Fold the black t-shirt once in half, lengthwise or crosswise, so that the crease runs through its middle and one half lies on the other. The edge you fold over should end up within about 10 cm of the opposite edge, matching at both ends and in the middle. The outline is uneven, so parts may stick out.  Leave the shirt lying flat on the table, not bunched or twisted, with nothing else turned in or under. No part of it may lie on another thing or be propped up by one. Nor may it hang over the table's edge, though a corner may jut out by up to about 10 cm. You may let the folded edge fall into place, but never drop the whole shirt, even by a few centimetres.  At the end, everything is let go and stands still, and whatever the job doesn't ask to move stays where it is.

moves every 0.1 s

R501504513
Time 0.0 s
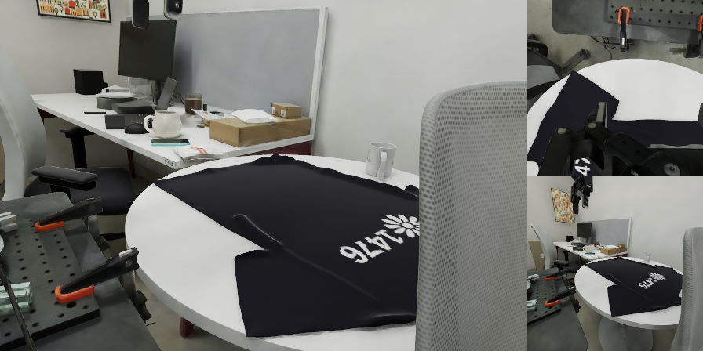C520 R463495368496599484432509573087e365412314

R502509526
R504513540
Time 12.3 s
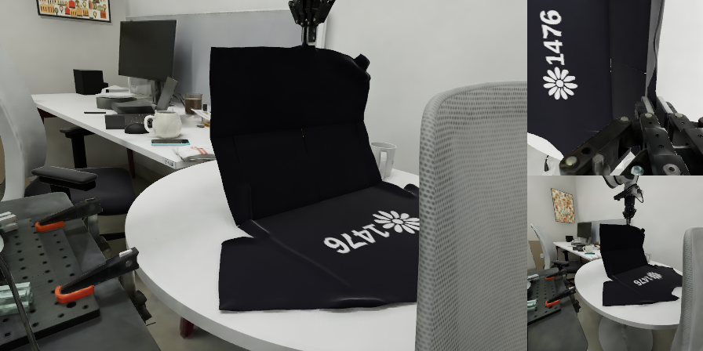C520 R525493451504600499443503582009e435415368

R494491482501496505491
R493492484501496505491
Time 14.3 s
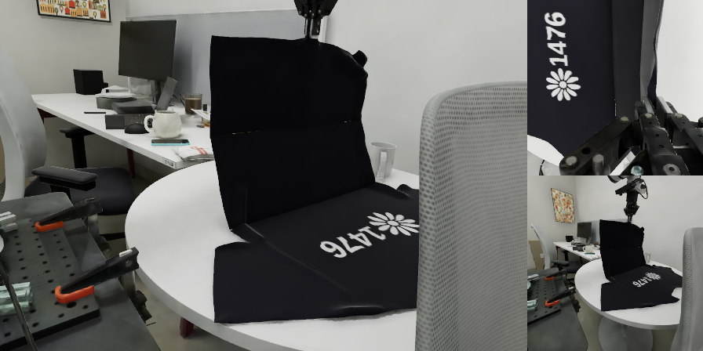C520 R524490443499600500440499580009e433413364

R502501502
R503501502
R503501502
R503501502
R502501502
R502501502
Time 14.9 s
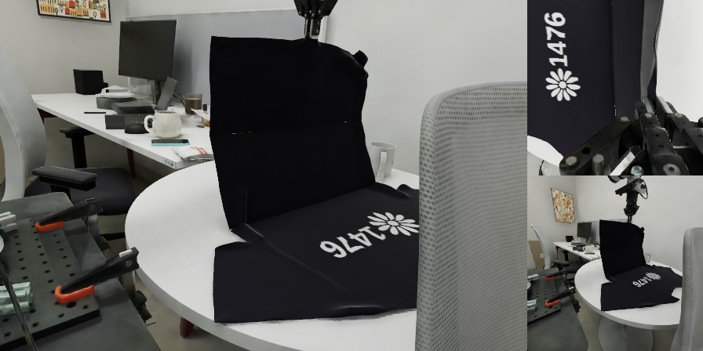C520 R524490443499600501440499580009e433413364

R502501502
R502500502
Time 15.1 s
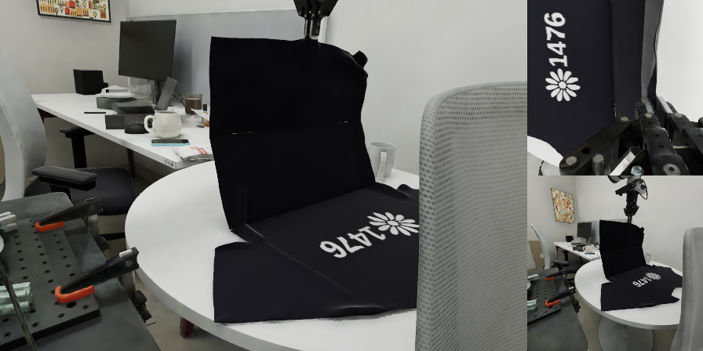C520 R524491443499600500440499580009e433413364

R502500502
R502499502
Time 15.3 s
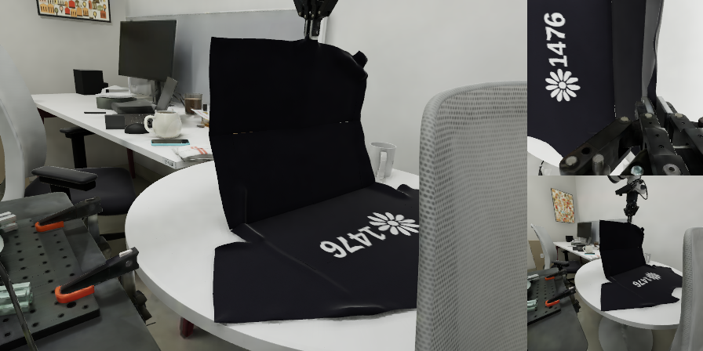C520 R524491443499600500440499580009e433413364

R502499502
R502499502
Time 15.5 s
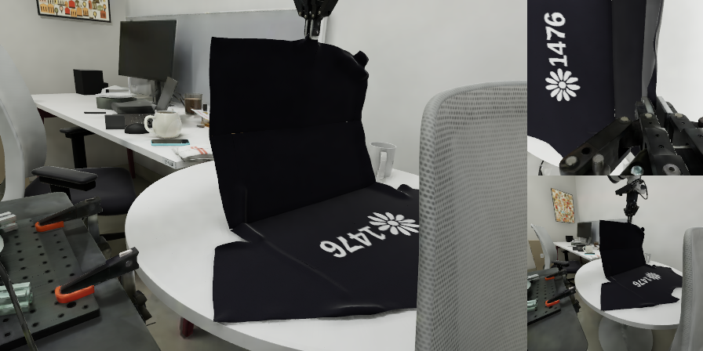C520 R525491443499600501440499580009e433413364

R502499501
hold
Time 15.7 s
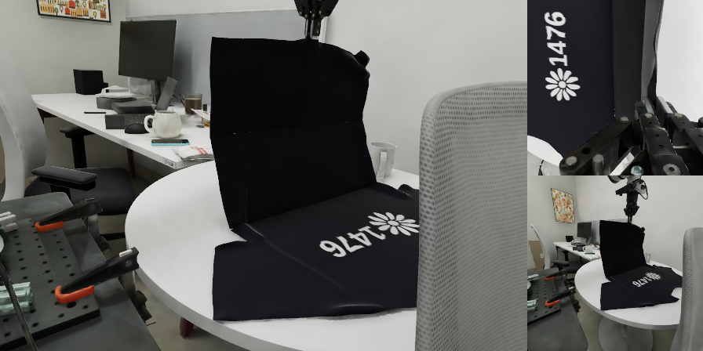C520 R525490444499600501440499580009e434413365

hold
hold
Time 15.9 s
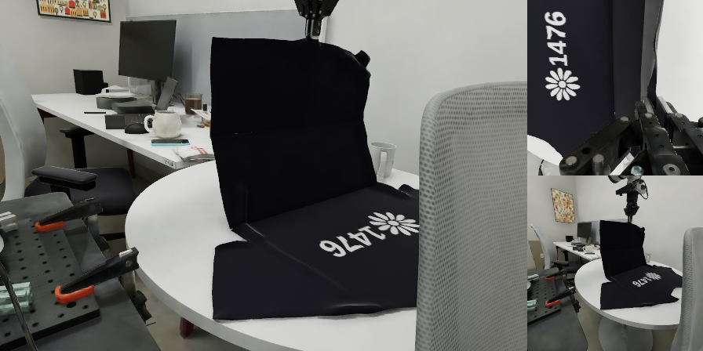C520 R525490444499600501440499580009e434413365

hold
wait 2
R509499489
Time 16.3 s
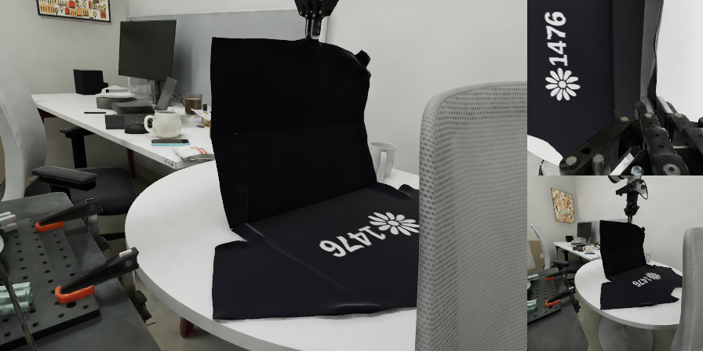C520 R525490443499600501440499580009e434413365

R517498478
R525499467
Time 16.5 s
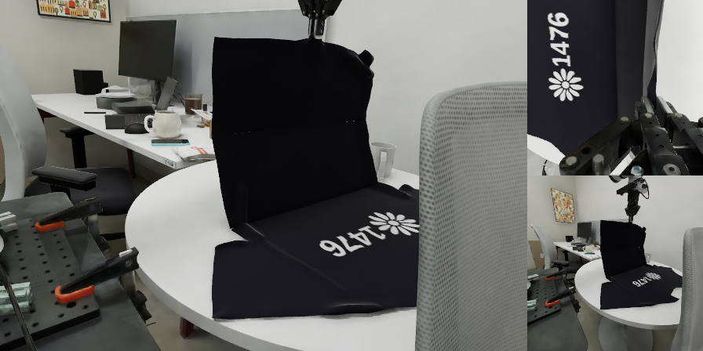C520 R527490441499600501441499581009e434413364

R529500460
R530501458
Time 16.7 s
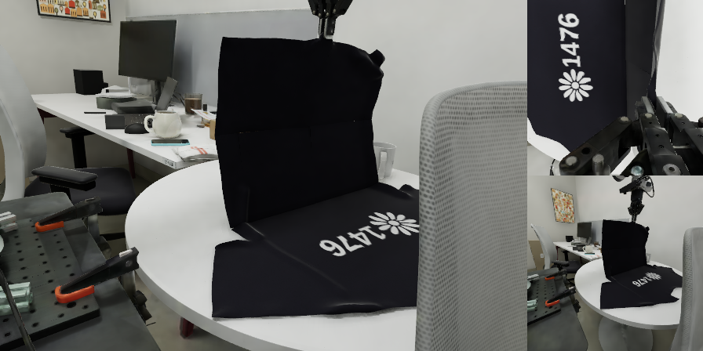C520 R532490435499600501442499582009e435413362

R521501470
R520503472499497499491
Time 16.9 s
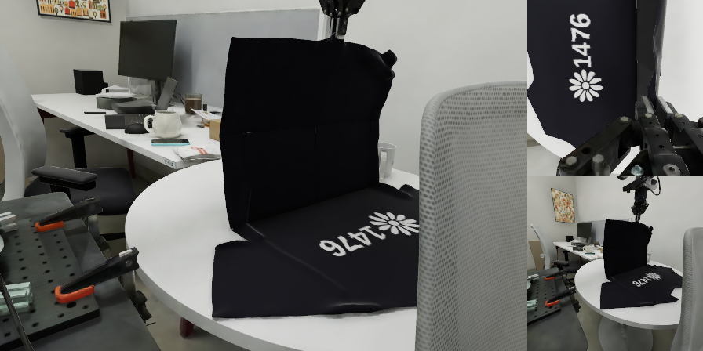C520 R536490429500600500443500582009e436413361

R521505472499497499491
R524507467498497499491
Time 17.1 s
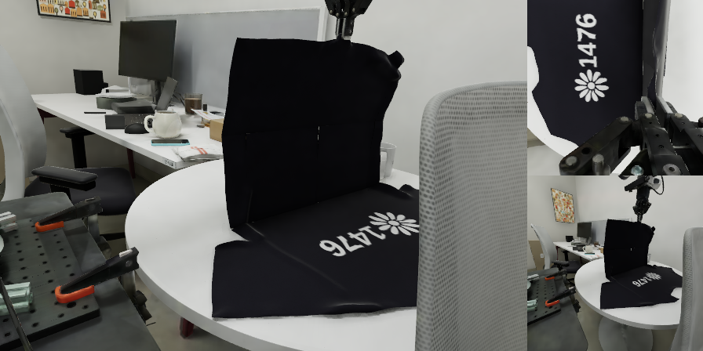C520 R539491425500600500443500582009e437413361

R521506472498497499491
R523508469497497498491
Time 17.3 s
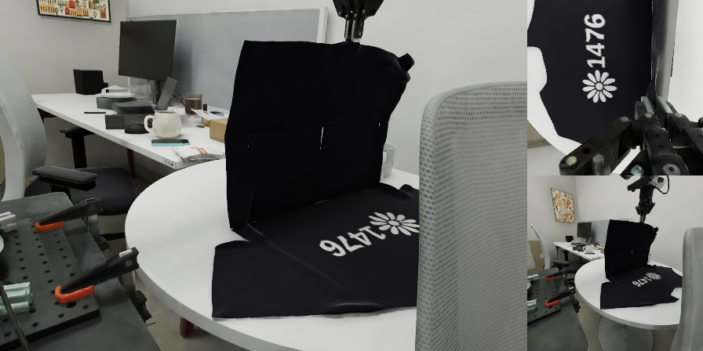C520 R542492421500600499444501583009e438414360

R524510468495496497491
R528512464494496495491
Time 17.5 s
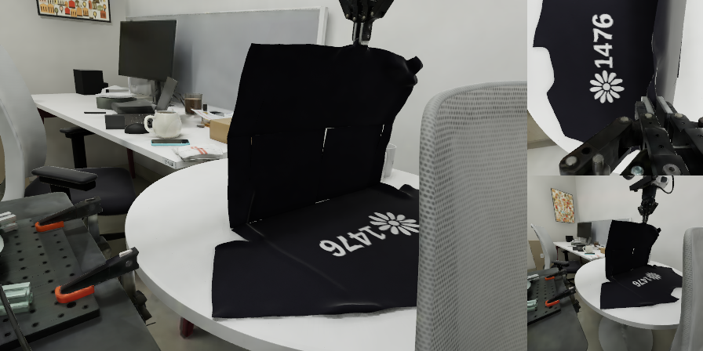C520 R545493416501600498444502583009e439414359

R522510471495496496491
R523512469494496495491
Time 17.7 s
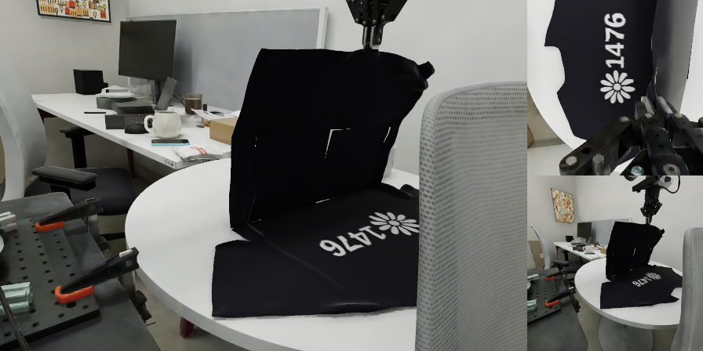C520 R549495412503600496444505583009e440415359

R524513467492496495491
R527516462491496494491
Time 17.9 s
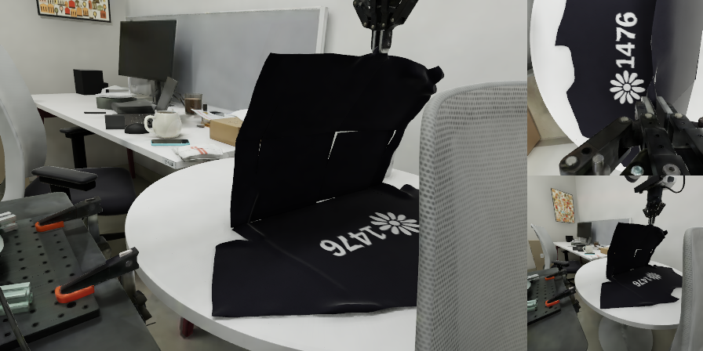C520 R552497407505600492444509582009e441415359

R521513470493496495491
R521516469492496494491
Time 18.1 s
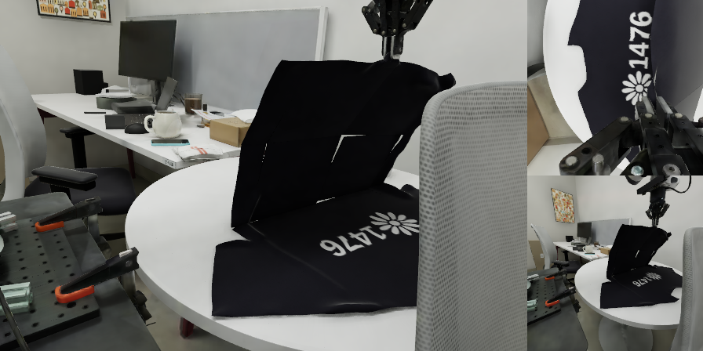C520 R556499403507599489444513582009e443416359

R521518468491496493491
R523521464489497492491
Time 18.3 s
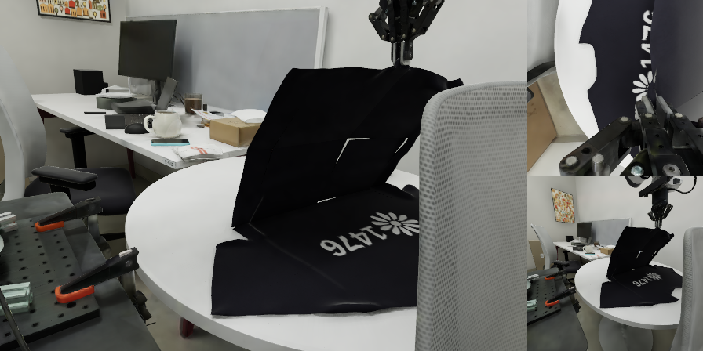C520 R560501399511598485444518581009e444417359

R517517471491497494491
R516520471491498494491
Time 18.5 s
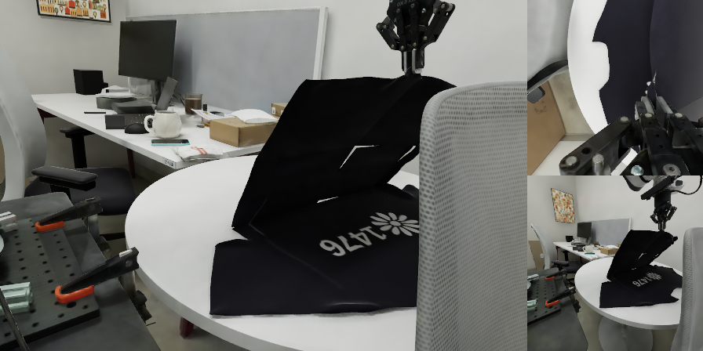C520 R563504395513597482444523580009e445418359

R517523470490499493491
R519527467488499492491
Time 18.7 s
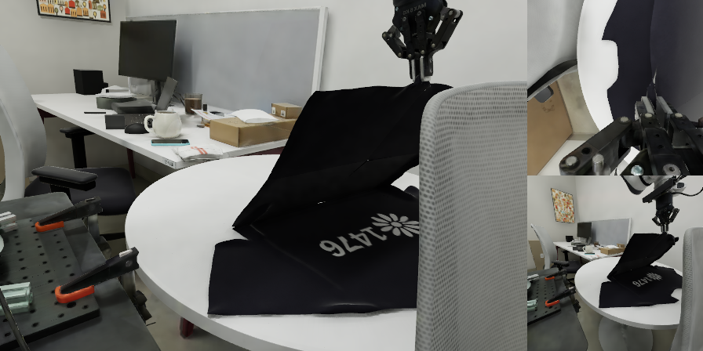C520 R566507391516596478445528579009e446418359

R514522474490499494491
R513525475490499494491
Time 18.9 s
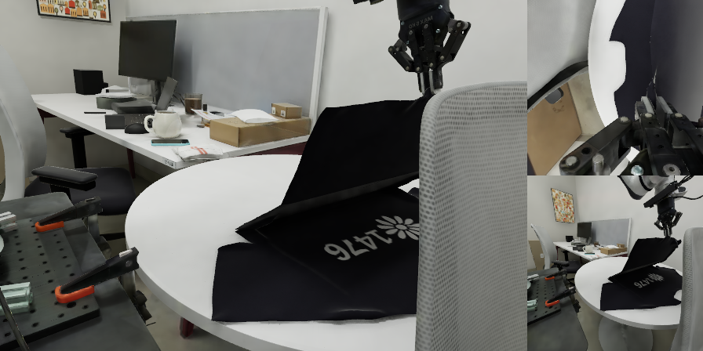C520 R569512387519595473446533577009e447420360

R514526475489499493491
R516530472488499491491
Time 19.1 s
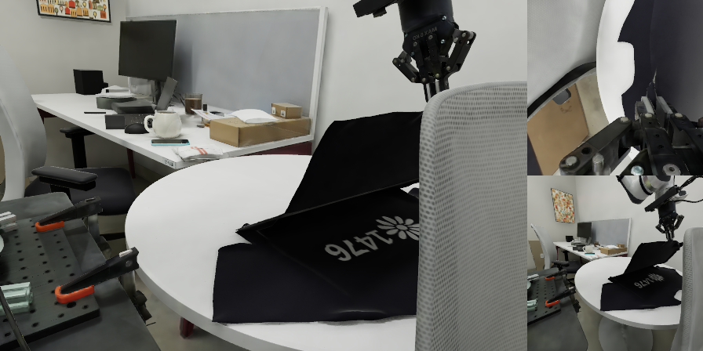C520 R571516383522593469447538576009e449421360

R512524478490499493491
R511527479490499493491
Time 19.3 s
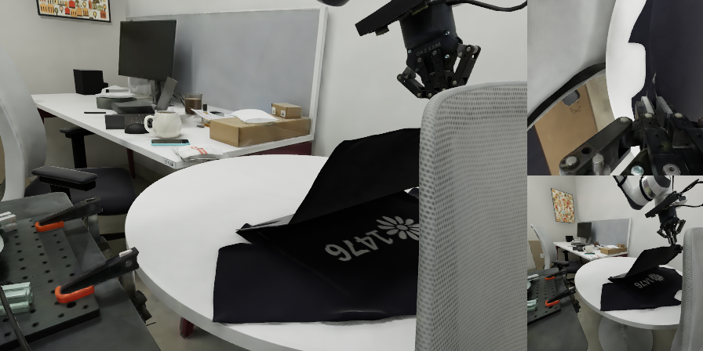C520 R573521380525590465448543574009e451423361

R511529478490499493491
R513533476489499492491
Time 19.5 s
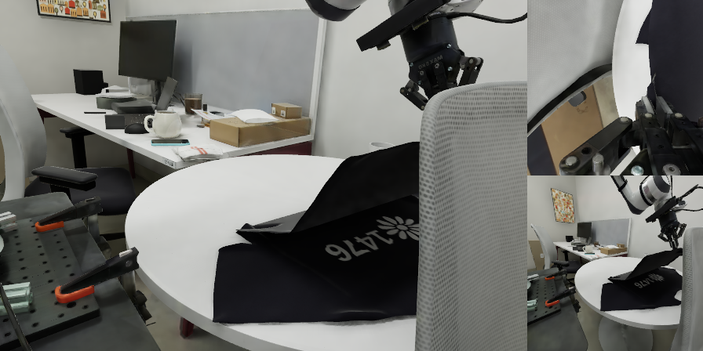C520 R575525377527588461450548572009e452425363

R509526481491499494491
R509529482491499494491
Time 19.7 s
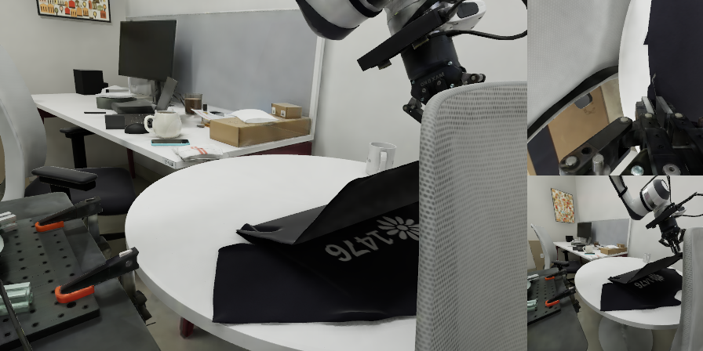C520 R577531375529586458452552571009e454427364

R510530482490499494491
R511534480489498493491
